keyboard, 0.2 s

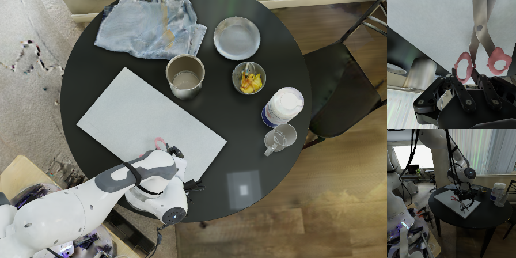R -113 1194 161, -17 74 65, -91 13 -39, 39. Camera 1327, 0 98 19, 100 0 0

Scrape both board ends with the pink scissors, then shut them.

> x39
